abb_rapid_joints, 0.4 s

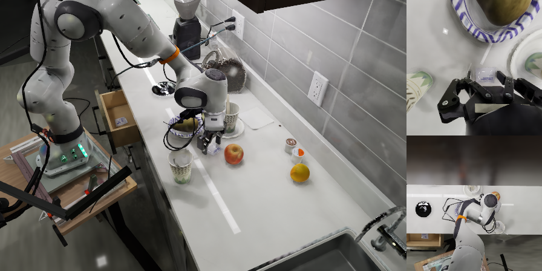R joints -48 23 3 -122 -2 144 42, 402 -404 10, -1 1 -100, 100 8 -1, 77. Camera -191 -1013 876, 49 54 -68, 74 -67 0
MoveAbsJ [-48.0,23.3,2.7,-122.0,-1.9,144.3,42.2], vmax, fine, tool0;
g_MoveTo 76.8;

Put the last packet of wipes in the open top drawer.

MoveAbsJ [-48.0,25.0,2.7,-121.1,-2.2,145.6,41.9], vmax, fine, tool0;
g_MoveTo 49.3;
